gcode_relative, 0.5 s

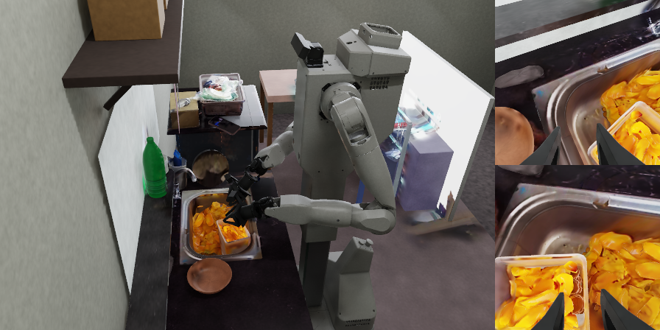R 435 24 146, 67 26 -70, 27 -96 -10, 29. L 459 203 204, 78 -35 -52, -43 -90 -4, 30. Camera 509 1586 1419, -8 -82 -56, -100 10 0

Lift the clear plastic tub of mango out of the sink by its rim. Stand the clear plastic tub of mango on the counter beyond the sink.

T1 G91 G1 X1.6 Y-2.0 Z-7.6 A0.0 B-0.1 C-0.1 S29.7
T2 G91 G1 X7.4 Y-31.5 Z-26.2 A2.2 B7.4 C-17.9 S29.4
